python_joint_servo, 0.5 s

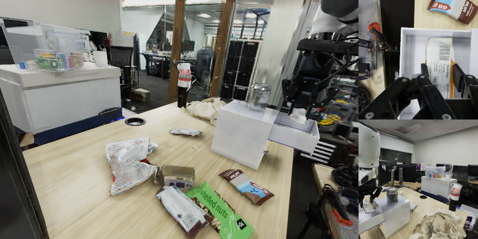R joints -18 -22 -30 -156 7 124 47, 260 -193 190, 3 34 -94, 100 -9 0, 37. Camera 367 389 334, 38 -84 -39, -88 -45 10
arm.servo_j([-0.311, -0.385, -0.523, -2.731, 0.130, 2.163, 0.812])
arm.gripper.move(0.037)

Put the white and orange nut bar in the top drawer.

arm.servo_j([-0.325, -0.415, -0.517, -2.742, 0.135, 2.136, 0.848])
arm.gripper.move(0.000)
